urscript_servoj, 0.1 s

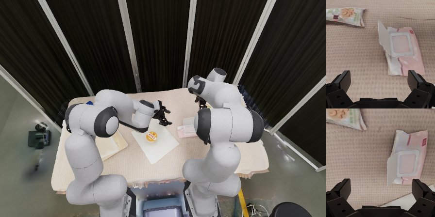R joints -27 1 15 -135 18 132 20, 484 -311 176, 0 24 -97, -100 1 0, 85. L joints 1 24 -32 -128 -82 150 93, 465 -125 105, 2 -76 -65, -100 -1 -2, 81. Camera -193 -41 1203, 56 -3 -83, -10 -99 -3
servoj([-0.4755, 0.0221, 0.2637, -2.3578, 0.3205, 2.2986, 0.3573]) # right
rq_move(0) # right
servoj([0.0200, 0.4265, -0.5572, -2.2331, -1.4344, 2.6116, 1.6239]) # left
rq_move(13) # left

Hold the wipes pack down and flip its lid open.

servoj([-0.4838, -0.0383, 0.2564, -2.3890, 0.3464, 2.2559, 0.3112]) # right
servoj([0.0315, 0.4163, -0.5371, -2.2223, -1.3661, 2.5697, 1.5524]) # left
